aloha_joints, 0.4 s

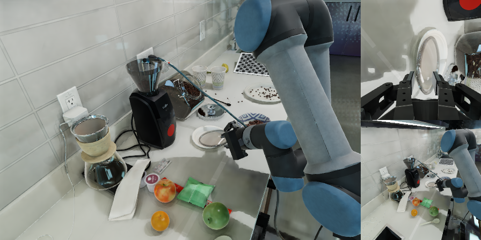R joints -219 -45 155 -252 -86 -93, 424 -148 52, 66 -44 -61, 51 -35 79, 30. Camera 223 529 619, 42 -72 -55, -88 -46 -7
[-3.822, -0.793, 2.705, -4.396, -1.500, -1.620, 0.36]

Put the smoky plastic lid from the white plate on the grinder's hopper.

[-3.818, -0.771, 2.677, -4.389, -1.503, -1.619, 0.36]
